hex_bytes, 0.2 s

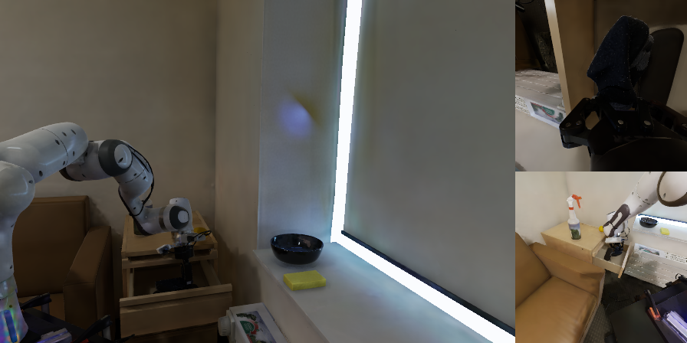R -251 662 1253, 16 94 -31, -30 34 89, 60. Camera 554, 0 16 99, 100 -3 0

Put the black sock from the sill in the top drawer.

7FC8029027F67FF801BE7
